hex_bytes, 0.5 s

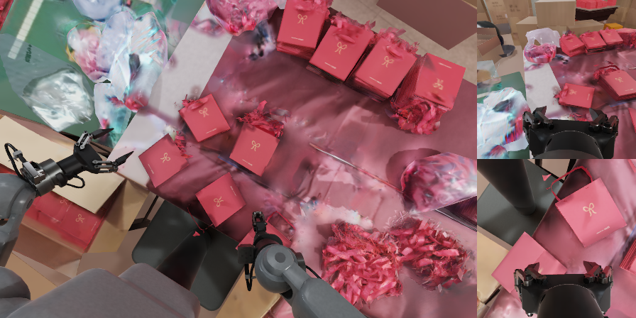R 56 877 -149, -9 99 10, -5 -10 99, 89. L -334 733 120, 60 59 55, 67 1 -74, 89. Camera 951, 0 100 9, 100 0 0

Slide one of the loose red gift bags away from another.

8967E286F7E187EB61000800800800800800800000
